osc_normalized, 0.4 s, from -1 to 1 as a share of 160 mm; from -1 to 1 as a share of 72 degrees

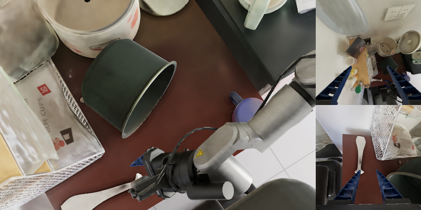R 240 51 130, 30 58 -75, 95 -15 27, 46. L 530 214 687, 55 -10 -83, -16 -99 1, 101. Camera 208 13 1126, 15 -10 -98, -53 -85 0

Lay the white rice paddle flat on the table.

[-0.026, 0.150, -0.135, -0.007, 0.106, -0.014, 0.10, 0.000, 0.000, 0.000, 0.000, 0.000, 0.000, -1.00]
